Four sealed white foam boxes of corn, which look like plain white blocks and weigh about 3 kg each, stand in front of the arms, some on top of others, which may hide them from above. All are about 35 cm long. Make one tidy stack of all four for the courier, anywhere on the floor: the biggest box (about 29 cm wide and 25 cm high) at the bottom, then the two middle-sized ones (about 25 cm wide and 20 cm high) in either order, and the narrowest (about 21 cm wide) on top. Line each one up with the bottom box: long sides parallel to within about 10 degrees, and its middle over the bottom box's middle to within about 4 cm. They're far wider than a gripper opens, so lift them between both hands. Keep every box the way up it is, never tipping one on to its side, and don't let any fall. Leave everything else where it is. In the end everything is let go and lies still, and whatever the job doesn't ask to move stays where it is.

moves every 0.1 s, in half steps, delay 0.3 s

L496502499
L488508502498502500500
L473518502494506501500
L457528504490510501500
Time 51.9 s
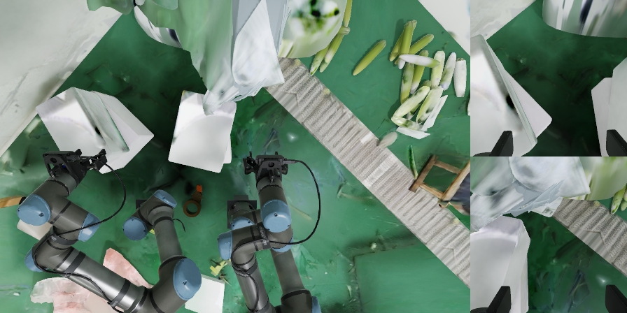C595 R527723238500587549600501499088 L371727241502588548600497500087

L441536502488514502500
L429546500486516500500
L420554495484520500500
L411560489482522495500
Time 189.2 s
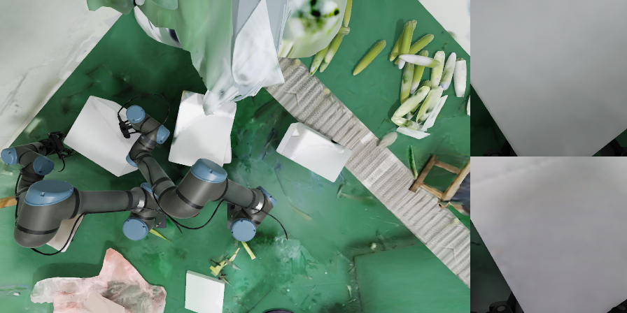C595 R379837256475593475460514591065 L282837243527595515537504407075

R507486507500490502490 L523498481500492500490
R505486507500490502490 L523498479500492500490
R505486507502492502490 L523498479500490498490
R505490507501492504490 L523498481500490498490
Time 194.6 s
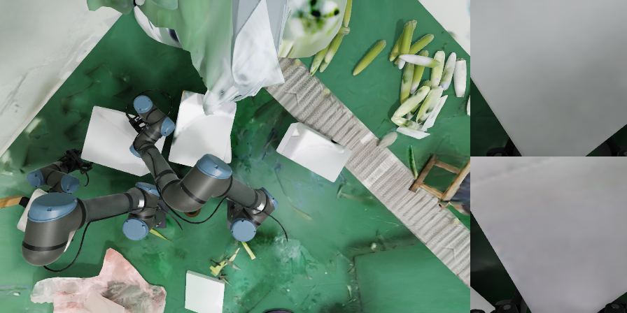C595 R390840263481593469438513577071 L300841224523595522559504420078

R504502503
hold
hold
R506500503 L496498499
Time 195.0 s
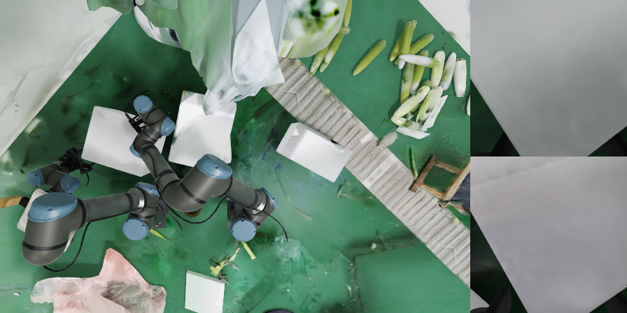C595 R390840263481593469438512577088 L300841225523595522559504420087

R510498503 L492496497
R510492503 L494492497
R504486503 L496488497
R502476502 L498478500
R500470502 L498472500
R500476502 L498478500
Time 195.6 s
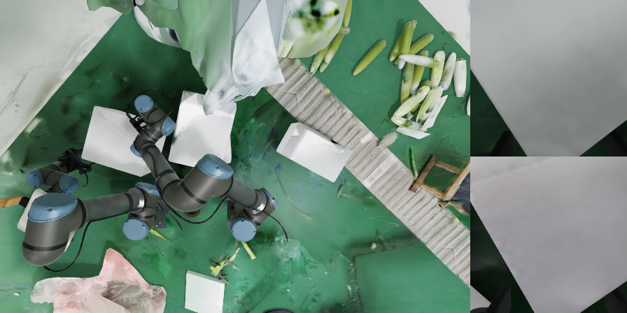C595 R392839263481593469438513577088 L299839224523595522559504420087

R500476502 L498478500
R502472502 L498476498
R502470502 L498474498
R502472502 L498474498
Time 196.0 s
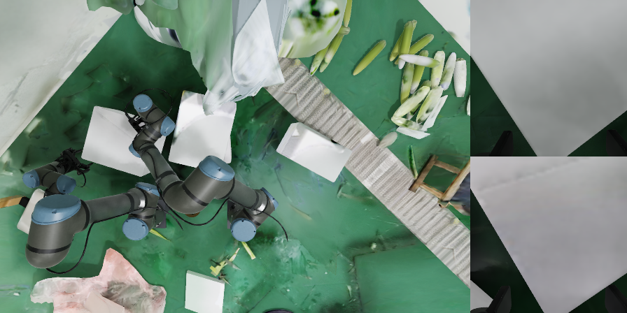C595 R392835263481593469438513577088 L299836224523595522559504420087

R500470502 L498472500
R499472504 L498474500
R499470504 L498474500
R502470502 L498472498
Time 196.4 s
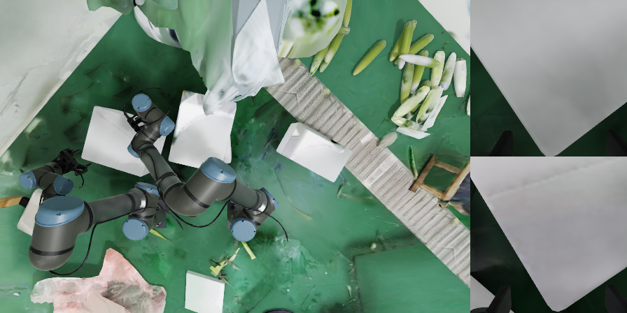C595 R392830263481593469438513577088 L298830224523595522559504420087

R500476502 L498478498
R500488502 L498492500
R500496502
hold
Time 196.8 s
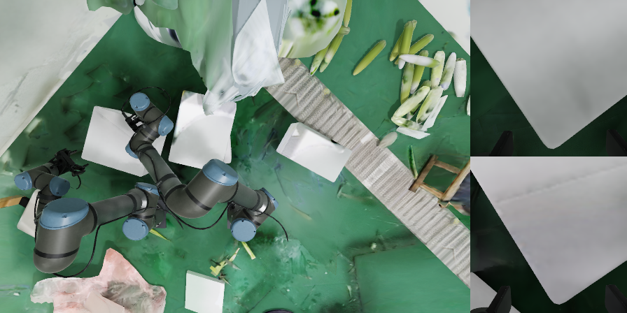C595 R393826263481593469438513577088 L298826224523595522559504420087

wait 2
R512474502499506504500
R534426503495516509500
R542408502492520513500
R528440502495514509500
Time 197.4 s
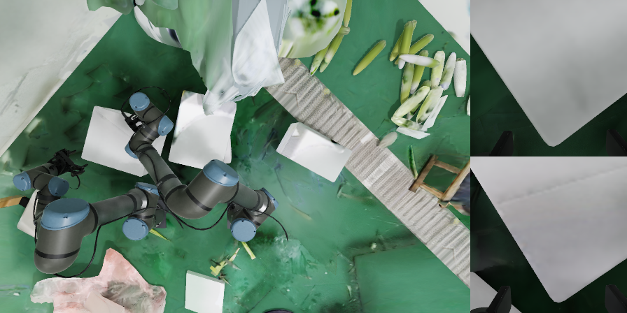C595 R393824263480593469438512578088 L298826224523595522559504420087

R508484499
hold
hold
hold
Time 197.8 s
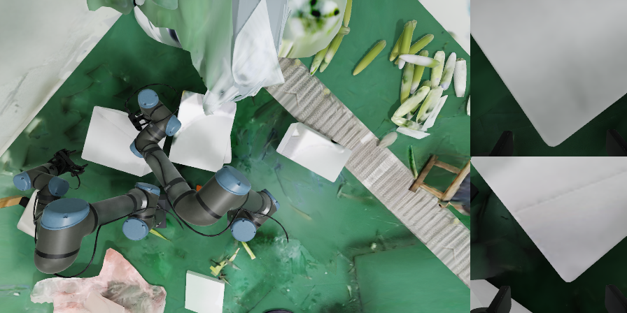C595 R398813264472591469445511583088 L298826224523595522559504420087

R502496498
R509484491501506496500
R521466481501512494500
R534448471503520490500
R548432460503526490500
R559422452506532489500
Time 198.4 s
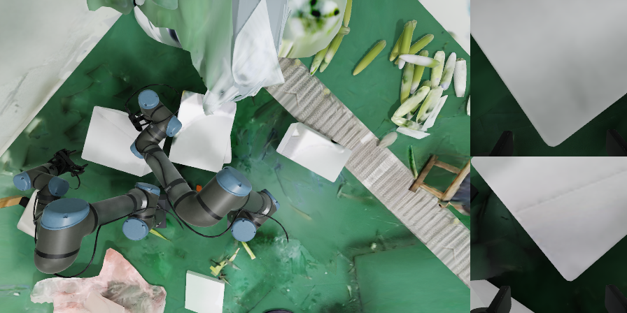C595 R400810263473591470448512585088 L298826224523595522559504420087

R571418443506538489500
R584418435508542487500
R595420429508546489500
R606426422510550489500
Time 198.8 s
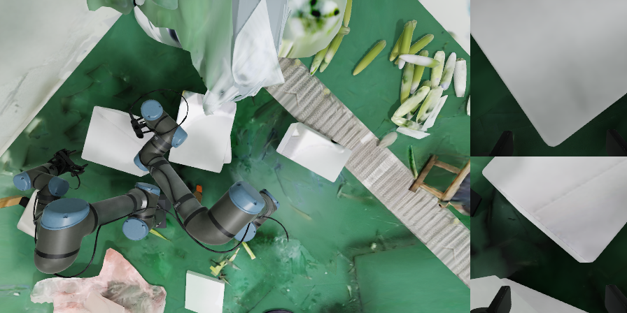C595 R410797254474594478466512593088 L298826224523595522559504420087

R613436419509552491500
R618450420509556493500
R622464420509556495500
R622480424510558497500
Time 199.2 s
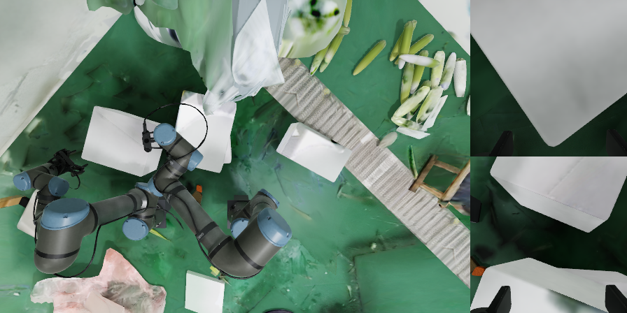C595 R429783240476597491498508600088 L298826224523595522559504420087

R619492428510556499500
R614506435510554503500
R609518443509552505500
R600528452507550505500
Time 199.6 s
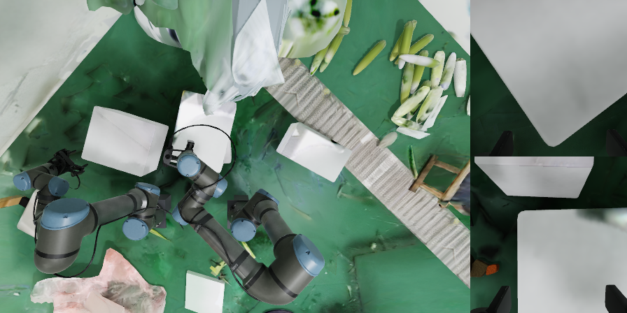C595 R452778226478597506534502594088 L298826224523595522559504420087

R587532460507546507500
R574534466505540507500
R562534473507534507500
R549532481505528507500
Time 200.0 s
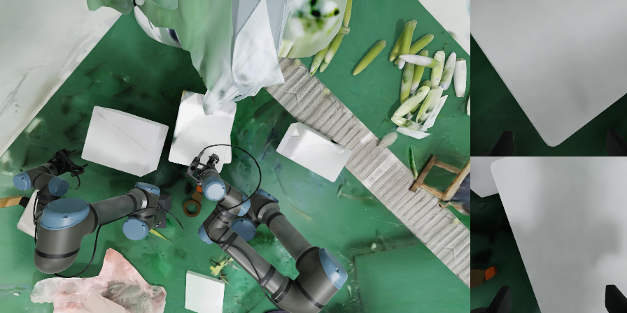C595 R471782217478596518562499578088 L298826224523595522559504420087

R536526487503520505500
R519516493502512502500
R508506497
hold
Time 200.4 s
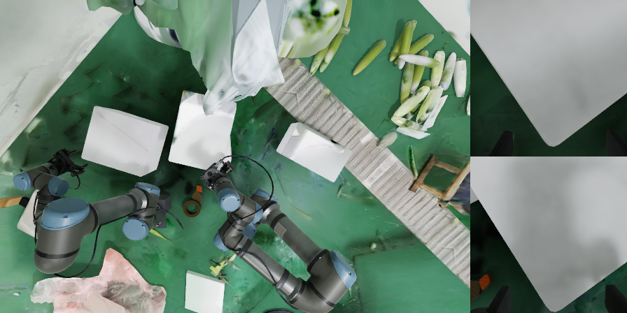C595 R481788213478594526576500565088 L298826224523595522559504420087

hold
hold
hold
L503498507500502500500
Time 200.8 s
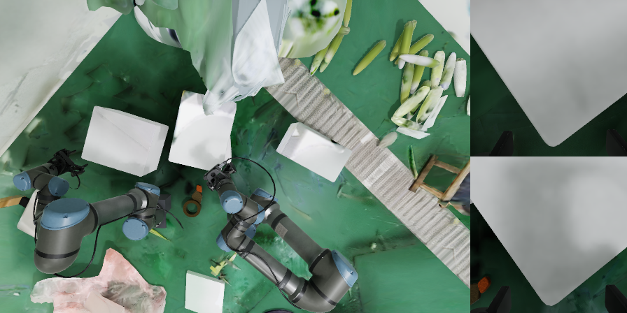C595 R482789212479594527577500564088 L298826224523595522559504419087

L510494528500508500500
L522486558500518498500
L538478590503528496500
L556472619503538496500
L579466643503544496500
L605460658501550496500
L634454668501556496500
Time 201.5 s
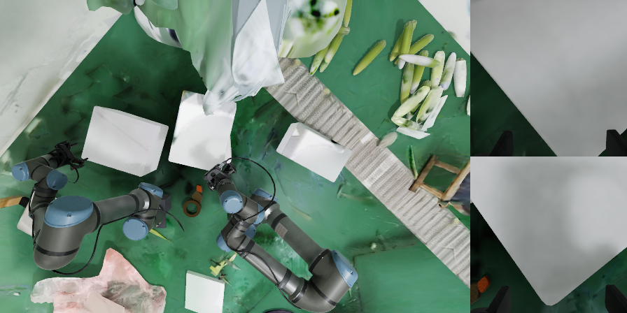C595 R482789212479594527577499564088 L304822239527594519546505411087

L664450671501560494500
L694446667501562494500
L722442655501564494500
L745440636501564494500
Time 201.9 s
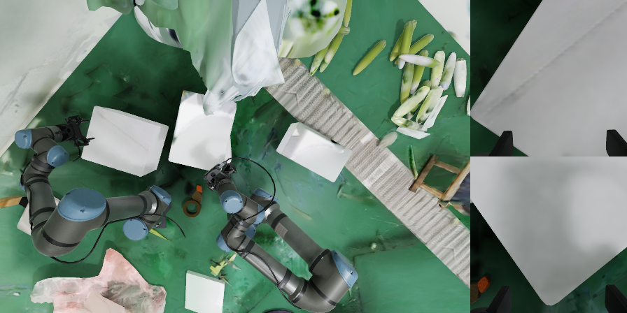C595 R482789212479594527577499564088 L323815265533594510518504402087

L761442610499564494500
L769442583499562494500
L767444554499558494500
L757448528499554494500
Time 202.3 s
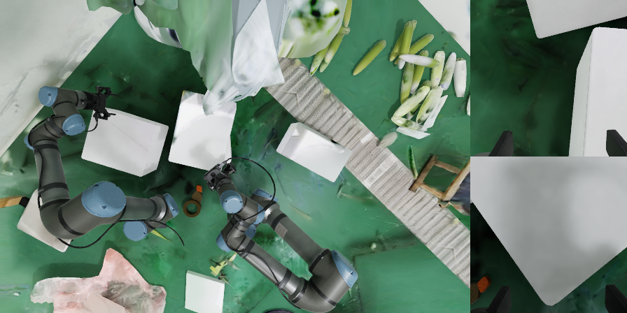C595 R482789212479594527577499564088 L370803295538592494473505404087

L735454507499548496500
L707460493498542498500
L670466482498534498500
L628474480498526498500
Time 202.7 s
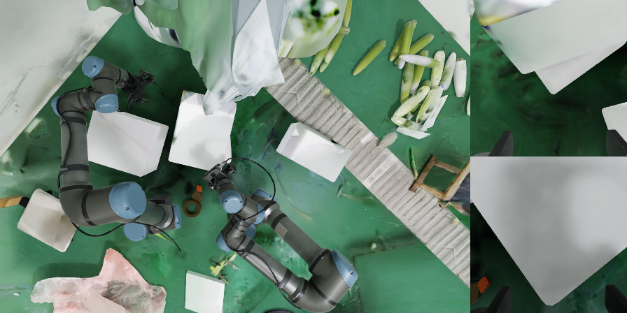C595 R482789212479594527577499564088 L417793302537591480441506419087

L577484485498516498500
L533494495498506500500
L508500499
hold
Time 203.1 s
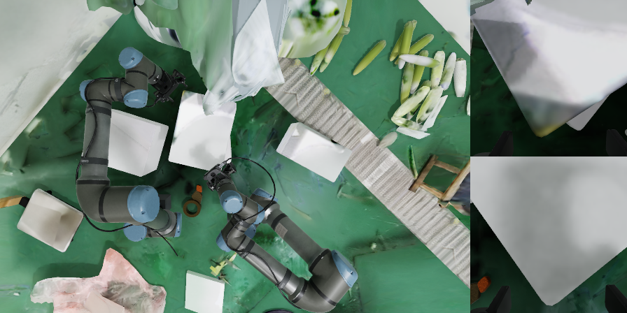C595 R482789212479594527577499564088 L443788299533590473428506431087

hold
hold
R500506500 L500512500
R500512498 L500524502
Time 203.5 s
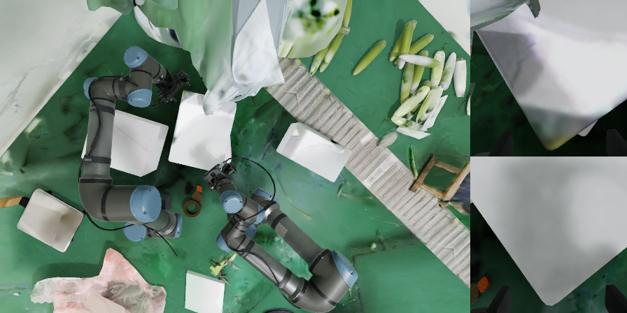C595 R482789212479594527577499564088 L444788299533590472428505431087

R500516498 L499530504
R501522496 L499530504
R501528496 L499530504
R501526496 L500526502
R500524498500500500488 L500524502500502500488
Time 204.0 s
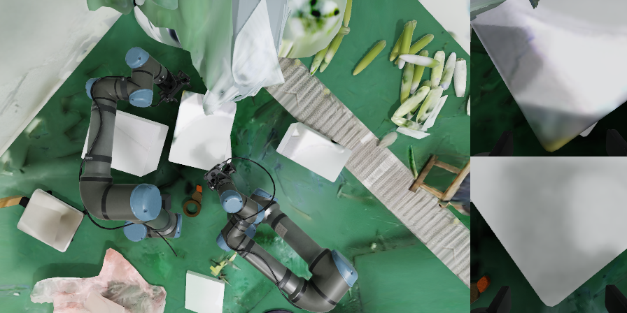C595 R482791212479594527577500564088 L444792300533590472428505431087

R500524500500500500488 L498524500500502500488
R500528500500500500489 L498526500500500500489
R500518500 L500516500
R502516500 L500514500
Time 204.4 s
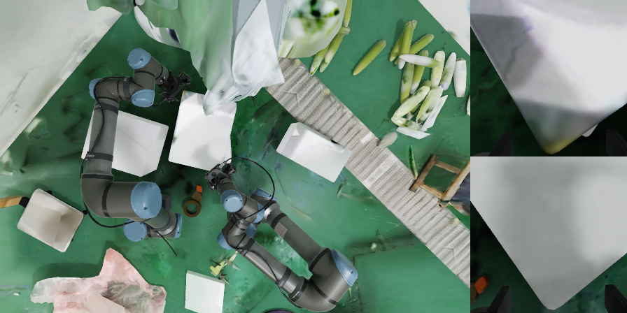C595 R482795212478594527577500564081 L444796300533590472427505432082

R502516500 L500516500
R500520500 L500518498
R500518500 L500518500
R500514500 L500512500
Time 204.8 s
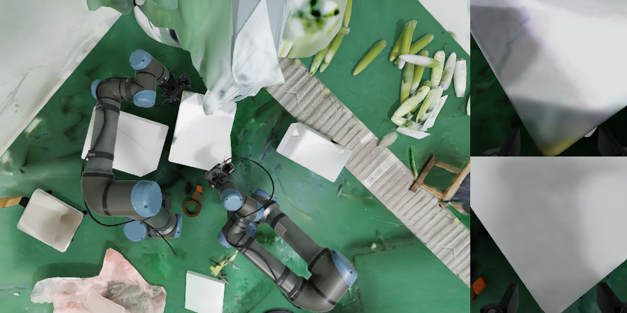C595 R482799212478594527577500564076 L444800300533590472427505432076

R500512500 L500512500
R500512502 L500510498
R500512502 L502512498
R500512502 L502512498
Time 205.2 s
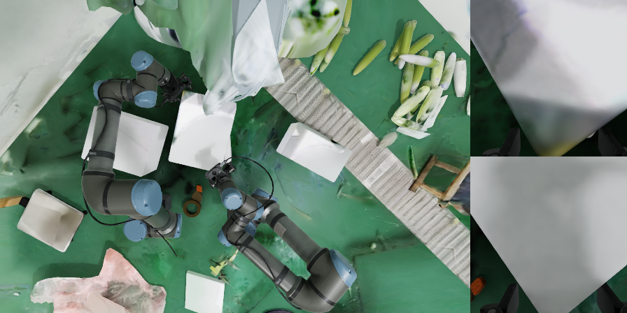C595 R482802212478594527577500564076 L444802300533590472427505432076

R500510500 L502512498
R500510500 L500510498
R500508500 L500506498
R500508500 L500504498
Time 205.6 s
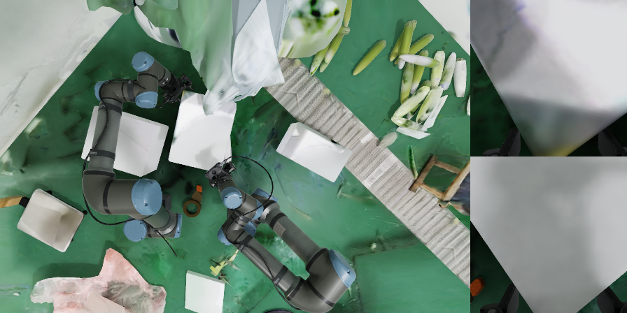C595 R482803212478594527577500564076 L444804300533590472427505431076

R500506502 L502504498
R500506502 L502506498
R500506502 L502506498
R500506502 L501506496
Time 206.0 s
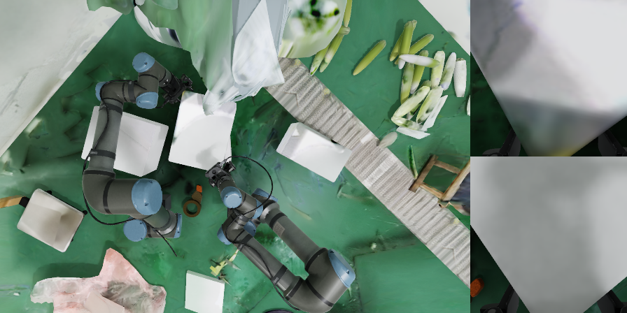C595 R481805212478594527577500564076 L444805299533590472427505431076

R500506500 L500504498
R500504502 L503504496
R500504502 L503500496
R499504504 L503502496
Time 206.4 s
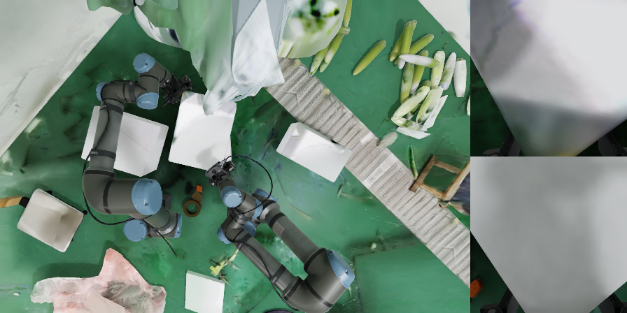C595 R481805213478594527577500564076 L444806299533590472427505431076

R497500504 L503498496
R497498504 L503496496
R497496504 L503496496
R497496504 L503496496
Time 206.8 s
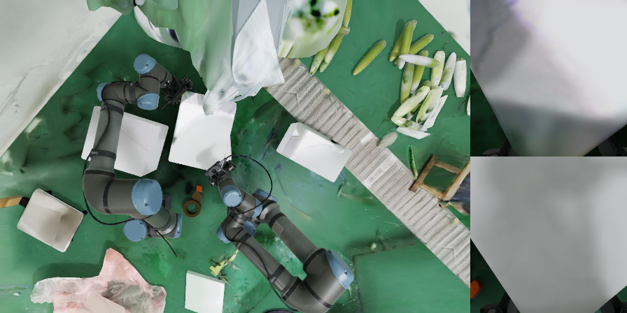C595 R481806213479594527577500564076 L444807298533590471427505431076

R497496504 L505496497
R497496504 L505496497
R497496504 L505496497
R497496504 L503496496
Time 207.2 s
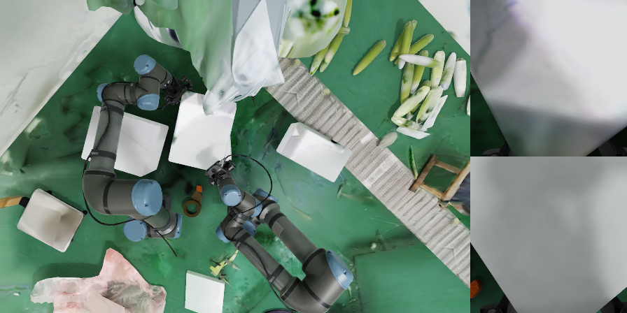C595 R481806214479594526577500564076 L444807298533590472427505431076

R498496502 L503496496
R498496502 L505496497
R498498502 L505496497
R498498502 L505498497
R498498502 L505498497
L505498497
L505496497
L505496497
L505498497
L505498497
L505498497
R498498502 L505498497
R498498502 L505498497
R498496502 L505498497
R498496502500500502494 L505498497500500498494
R498496502500500502494 L505498497500500498494
R498498502500500502494 L505498497500500498494
R498498502 L505496497500500500495
R498498502 L505496497500500500495
R500500500 L500500500500500500495
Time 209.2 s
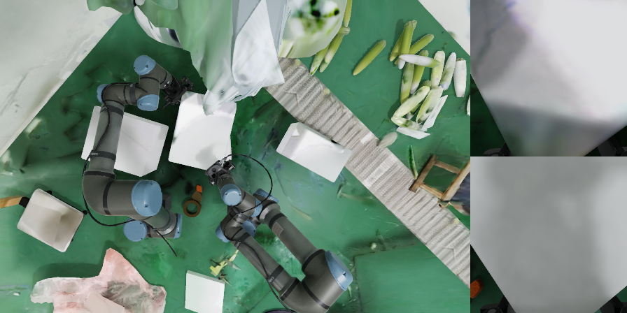C595 R481806214478594526577500564075 L444807298533590472427506431075

R500500500
R500498498
hold
hold
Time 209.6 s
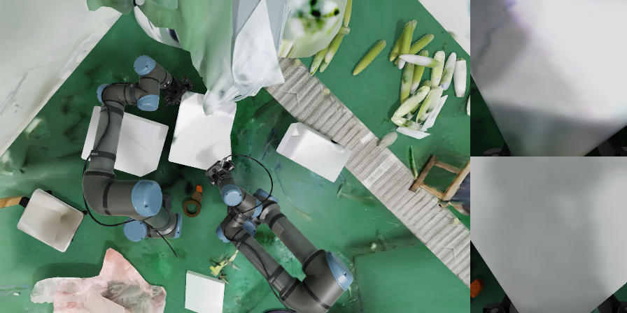C595 R482805213478594526577500564070 L444807298533590473427506431074

R497504504
R497504504
R500504502
hold
